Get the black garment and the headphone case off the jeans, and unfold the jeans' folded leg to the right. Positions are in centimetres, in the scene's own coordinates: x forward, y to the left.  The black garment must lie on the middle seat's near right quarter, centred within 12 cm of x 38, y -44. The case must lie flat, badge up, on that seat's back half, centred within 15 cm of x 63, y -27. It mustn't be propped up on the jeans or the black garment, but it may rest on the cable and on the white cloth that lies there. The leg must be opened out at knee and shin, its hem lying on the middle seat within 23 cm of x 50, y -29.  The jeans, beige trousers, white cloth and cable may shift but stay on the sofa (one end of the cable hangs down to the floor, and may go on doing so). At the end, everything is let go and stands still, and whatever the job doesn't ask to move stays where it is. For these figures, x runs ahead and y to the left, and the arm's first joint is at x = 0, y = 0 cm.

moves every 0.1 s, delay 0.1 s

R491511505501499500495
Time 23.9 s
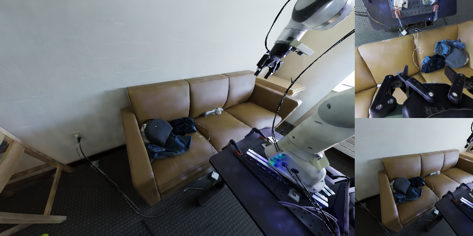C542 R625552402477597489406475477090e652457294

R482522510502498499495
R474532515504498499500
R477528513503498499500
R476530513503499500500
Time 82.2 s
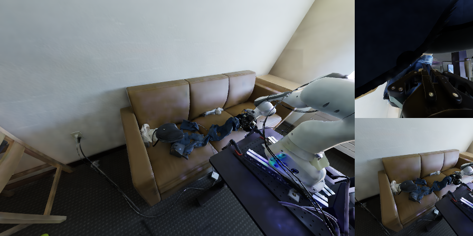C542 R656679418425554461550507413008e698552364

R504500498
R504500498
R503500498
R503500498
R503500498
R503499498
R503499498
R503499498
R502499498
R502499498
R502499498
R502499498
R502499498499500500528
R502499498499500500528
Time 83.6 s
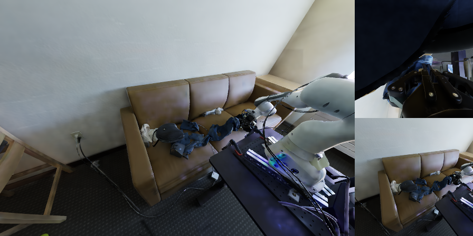C542 R656679418425554461550506413009e698552364

R502499498499500500526
R497499497499500501517
R492499496499499501509
R491499496
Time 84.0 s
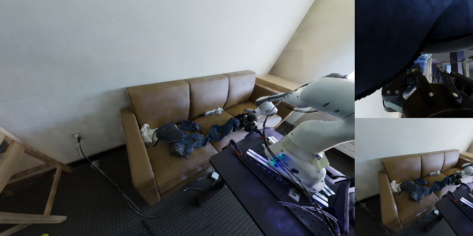C542 R659679419426555462549506413035e698553364

R491499497
R492499497
R492499498
R494499499
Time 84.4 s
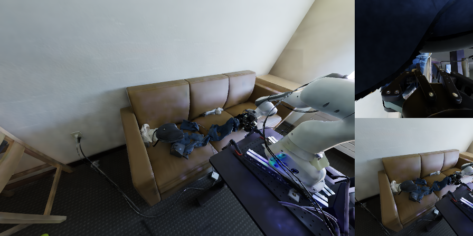C542 R657679418425554461550505413036e698553364

R497499501
R498499501
R506493506
R514488510
R519478515
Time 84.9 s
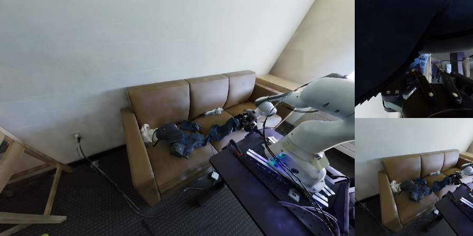C542 R657679418425554460550506414036e698552364

R524469519
R525459522
R523453523
R518463517
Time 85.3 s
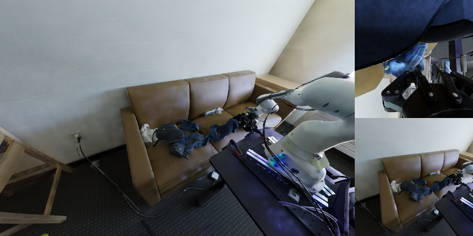C542 R661671422426554460550506414036e698550365

R513476511
R509487505
R506494502
R506495501
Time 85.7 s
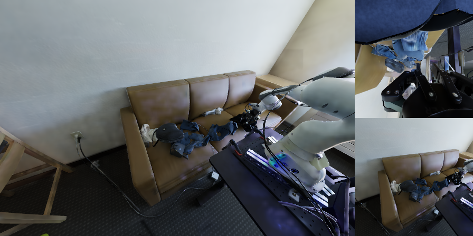C542 R663666425426554460551506414036e699546365

R506495501
R506496501
R506496501
R505496502
R503497502
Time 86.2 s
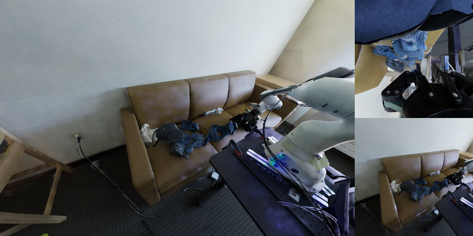C542 R665665424425554461550506413036e699546365

R501498502
hold
hold
R498501501
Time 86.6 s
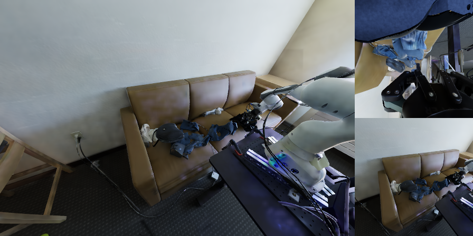C542 R665664425425554461550506413036e699545365

R499501500
R499502500
R499502500
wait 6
R490491502502501492500
R479481504504501484500
R470471504506500477500
R466460499506498473500
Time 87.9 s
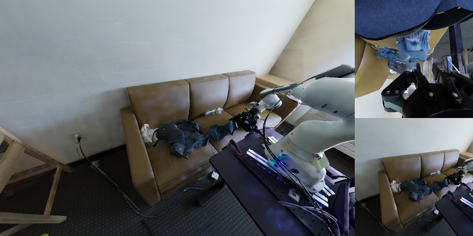C542 R660663429429561464547503412036e699538366

R465457491506497470500
R464459486507497469500
R463465481507498471500
R462470478508499473500
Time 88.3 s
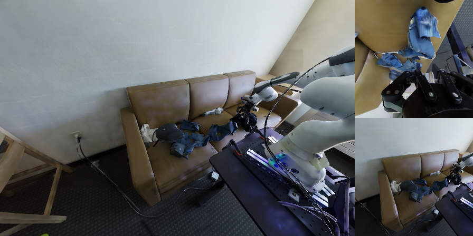C542 R647653431447578467547495412036e695518367

R467476478508499477500
R468481478509500480511
R468485479510501482511
R467487480511501483508
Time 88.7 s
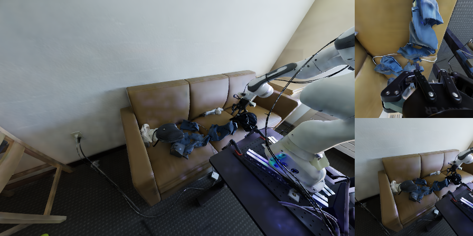C542 R634648428462588472545491411047e685503370

R476489483509501486500
R475489484509500487506e456461503
R472489486510501486506
R467489485511501486505
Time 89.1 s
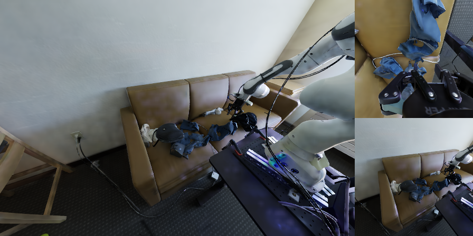C542 R624647424472593478542492410053e674494372

R473489487509500488500
R470488487510500488507
R470488488510501488507
R465488487511501488507
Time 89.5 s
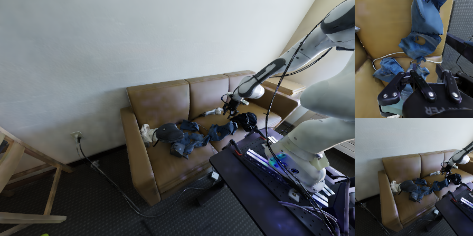C542 R613646421483597484539492408061e659488375

R471488488509500491500
R468487488510500491506
R467486488510501490506
R463487486511501489505
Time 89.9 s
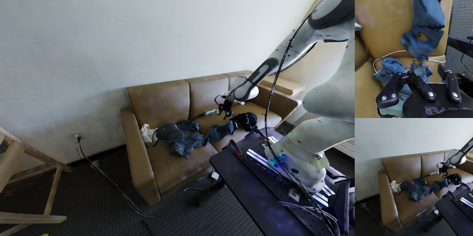C542 R603646418493599491537494407067e641484375

R468487487509500492500
R465487487509500493507
R464487487509500492507
R462488486510501491507
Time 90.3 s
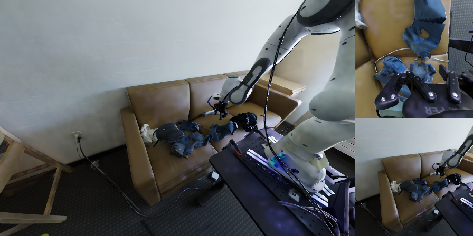C542 R592644415504600498535496406074e623482371

R469490488508500494500
R466491488508500493516
R466491489508501492516
R464492490508501489513
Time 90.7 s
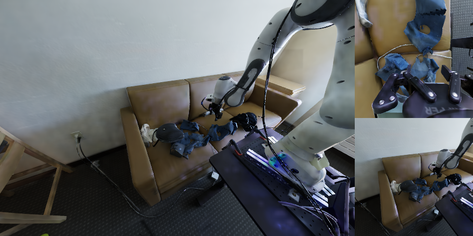C542 R580643411512599505533501406086e610480365

R470493492507500491500
R468494491507500491500
R467495491508500490500
R464497489508501489500
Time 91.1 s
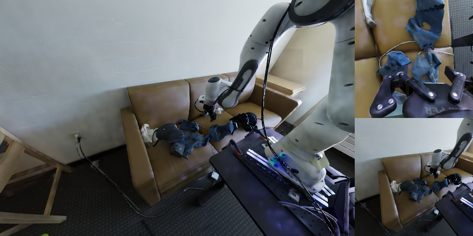C542 R569641407521597511531504405090e600480358

R471499492507500491500
R468503491508499494500
R467506491508499497500
R463508489510499498500
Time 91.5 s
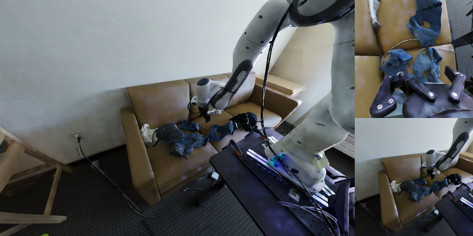C542 R558639403528595517530508405090e592481353

R471507492508499499500
R469508490509498501500
R467508489510497504500
R462509487511497506500
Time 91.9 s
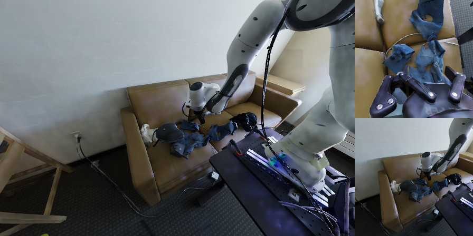C542 R548640399527593525530516406090e586484348

R469509488509497506500
R466511485508496507500
R463512484509496508500
R458514482510496509500
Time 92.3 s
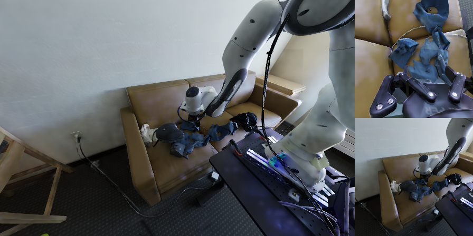C542 R538641395522591534530527409090e581486342

R466513485508496507500
R465514483508496507500
R463514483508496508500
R458514481509496509500
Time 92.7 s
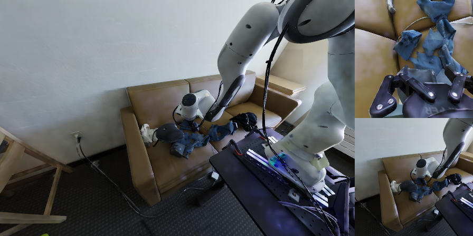C542 R528643390516589544529538412090e575489335

R467514484507496508500e480518475
R465514483507496508500e479520472
R463515482508495508500
R458516480509495508500
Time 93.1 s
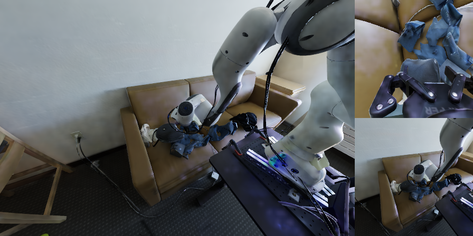C542 R517644385509585552527548417090e570493327

R467515483507495507500
R466516483507495507500
R466515484509496507500
R461515483510496507500
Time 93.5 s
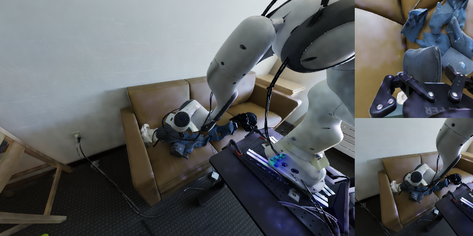C542 R506646379501581558525556421090e566498319

R469513487509496505500
R467514485510496505500
R466515486510496506500
R461517484512496507500
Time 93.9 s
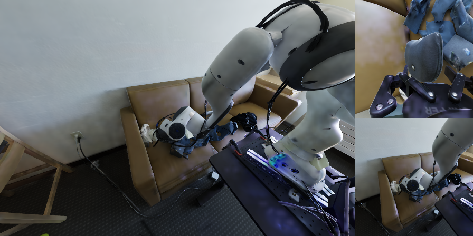C542 R496648373495576565522564427090e562505312

R469516488510496506500
R472524491508496504500
R477529495505497502500
R479531499504497502500
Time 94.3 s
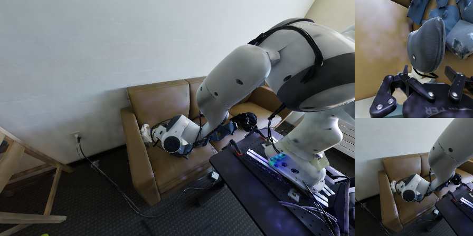C542 R487651369490570571520571433090e560512307

R485527501503498501500
R489527501
R492526500
R494525500
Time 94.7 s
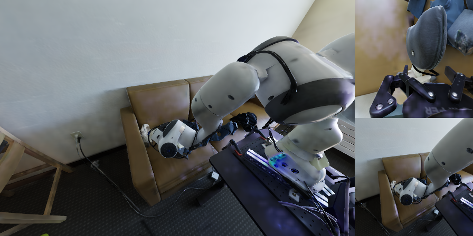C542 R482656369488568573520573435090e558519306

R496524499
R498523499
R500522499
R501521499
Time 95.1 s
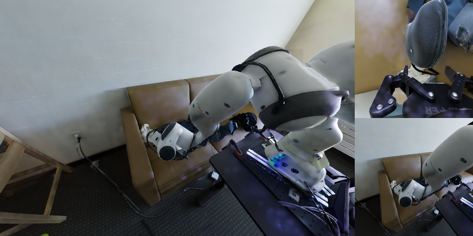C542 R480660369487567573520574436090e557524306

R501521500
R502519500
R503517499
R504515499
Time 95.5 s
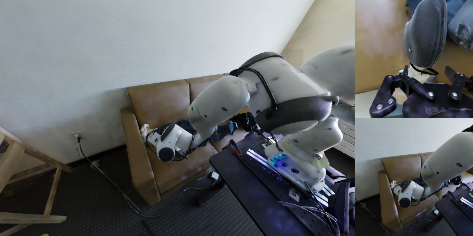C542 R479662369486566573520574436090e557526306

R505513499
R506512499498501498500
R506511499498501498500
R505510499
